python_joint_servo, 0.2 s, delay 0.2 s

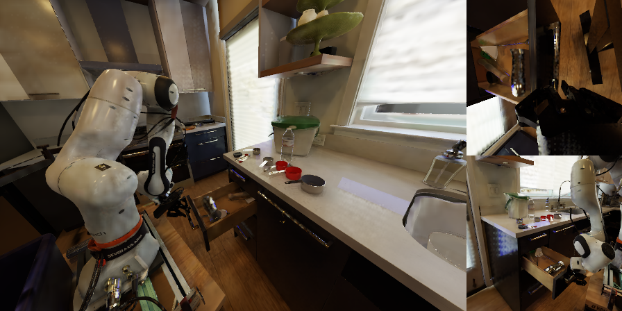R joints 21 35 21 -153 -111 135 78, 246 159 -232, 43 -29 -85, -84 22 -50, 27. Camera 54 -466 379, 64 65 -41, 69 -72 -7
arm.servo_j([0.362, 0.607, 0.364, -2.676, -1.941, 2.357, 1.357])
arm.gripper.move(0.027)

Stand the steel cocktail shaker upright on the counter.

arm.servo_j([0.135, 0.238, 0.271, -2.792, -1.653, 2.780, 0.794])
arm.gripper.move(0.071)
